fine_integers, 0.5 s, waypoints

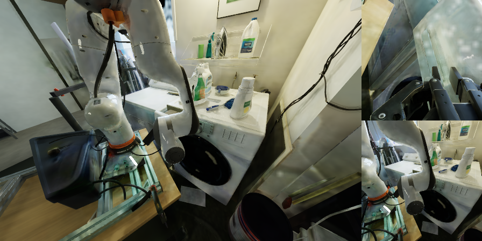R 236 21 8, 23 87 -43, 82 6 57, 22. Camera 78 -484 446, 39 73 -56, 86 -51 -6
23645,2092,784,-13069,-20160,-14483,2244

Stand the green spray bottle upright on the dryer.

31271,-5646,13120,-8645,-26714,-11269,3390
